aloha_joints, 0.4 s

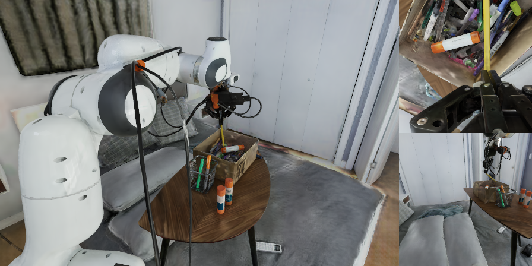R joints 31 15 -27 -90 10 119 -32, 698 98 202, 23 6 -97, -56 82 -8, 6. Camera -55 -319 603, 72 51 -47, 57 -82 -2
[0.542, 0.257, -0.477, -1.569, 0.182, 2.070, -0.562, 0.07]

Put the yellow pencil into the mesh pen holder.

[0.587, 0.046, -0.476, -1.831, 0.095, 2.245, -0.441, 0.00]
